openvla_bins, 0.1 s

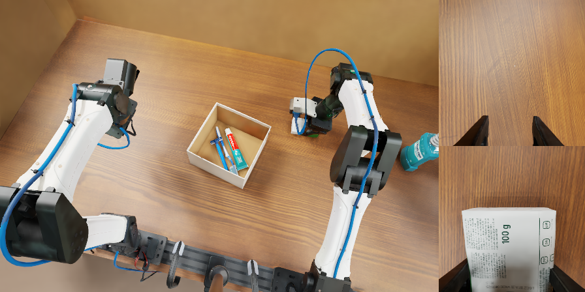R 284 -64 917, -26 37 89, 18 -89 43, 51. L -278 -70 762, -36 6 93, 37 -91 20, 34. Camera 832, 0 -42 -91

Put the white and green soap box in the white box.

127 121 119 129 129 130 121 128 128 128 128 128 128 92
